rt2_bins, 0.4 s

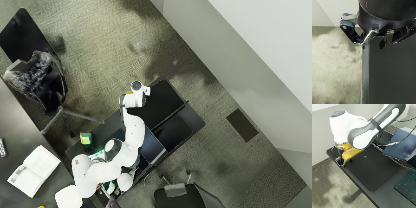R 598 255 40, -1 -1 -100, 2 -100 1, 56. Camera 532 -32 1442, 9 10 -99, 79 -62 1

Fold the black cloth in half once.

0 128 128 118 127 127 130 99
